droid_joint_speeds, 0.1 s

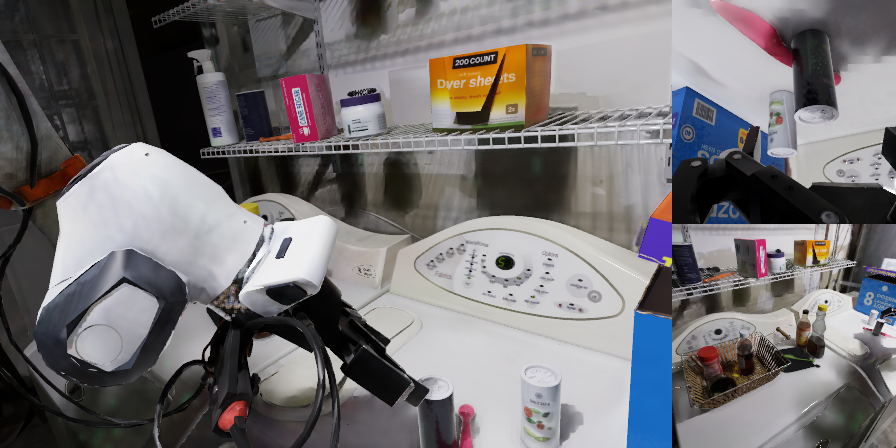R joints -47 -3 22 -164 -5 203 5, 477 -198 131, 62 -25 -74, 39 92 1, 89. Camera 200 -481 416, 58 76 -29, 76 -63 -13

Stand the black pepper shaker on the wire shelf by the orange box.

[-0.04, -0.01, 0.03, -0.01, -0.02, 0.00, 0.01, 0.00]
